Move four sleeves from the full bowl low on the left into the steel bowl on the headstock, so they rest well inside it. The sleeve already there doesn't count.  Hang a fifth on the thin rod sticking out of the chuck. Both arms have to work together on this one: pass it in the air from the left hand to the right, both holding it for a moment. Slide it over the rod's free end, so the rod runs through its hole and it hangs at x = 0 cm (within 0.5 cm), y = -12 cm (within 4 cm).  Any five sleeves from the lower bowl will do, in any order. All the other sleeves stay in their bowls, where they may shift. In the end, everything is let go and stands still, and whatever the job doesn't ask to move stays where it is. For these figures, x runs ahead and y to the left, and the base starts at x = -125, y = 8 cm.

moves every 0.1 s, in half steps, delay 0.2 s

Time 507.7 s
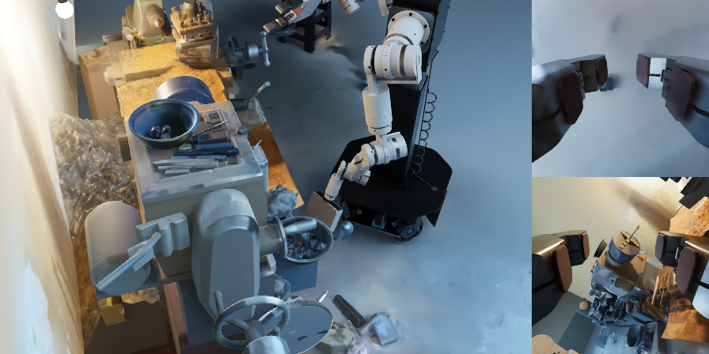C543 R513812818434492425461589525101e647842952 L551999722470593477440500580054e603884697 E510562

hold
hold
hold
hold
hold
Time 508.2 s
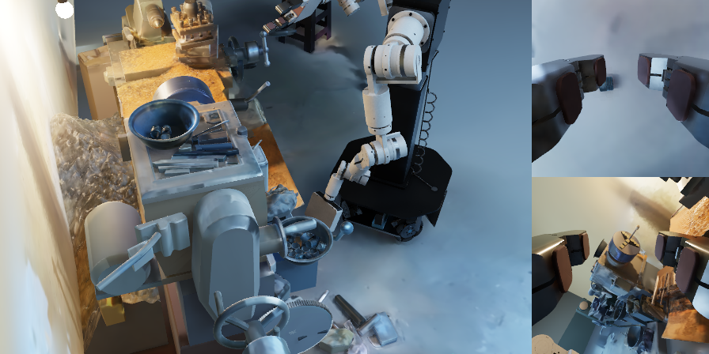C543 R513812818434492425461589525101e647842952 L551999722470593477440500580054e603884697 E510562

hold
hold
hold
hold
hold
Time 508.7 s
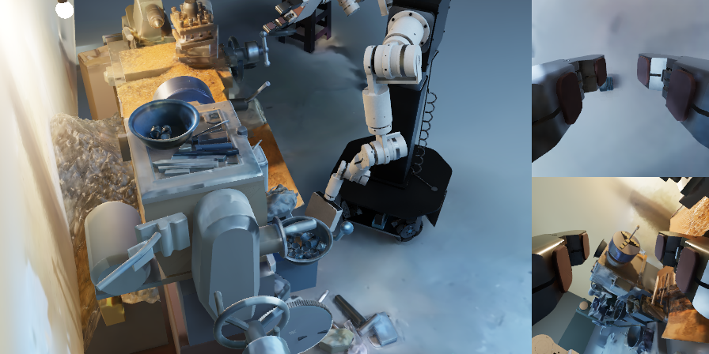C543 R513812818434492425461589525101e647842952 L551999722470593477440500580052e603884697 E510562

hold
hold
hold
hold
hold
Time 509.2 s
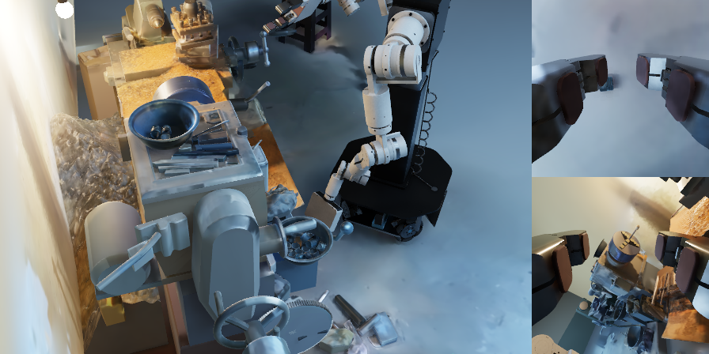C543 R513812818434492425461589525101e647842952 L551999722470593477440500580054e603884697 E510562

hold
hold
hold
hold
hold
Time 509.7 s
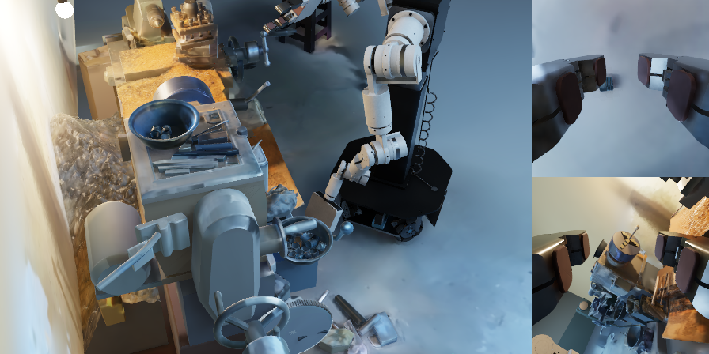C543 R513812818434492425461589525101e647842952 L551999722470593477440500580054e603884697 E510562

hold
hold
hold
hold
hold
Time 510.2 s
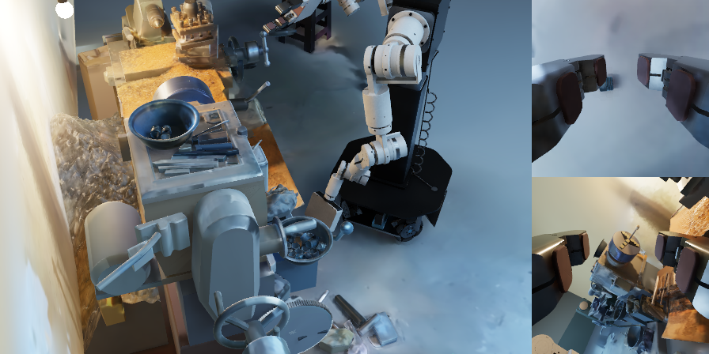C543 R513812818434492425461589525101e647842952 L551999722470593477440500580052e603884697 E510562

hold
hold
hold
hold
hold
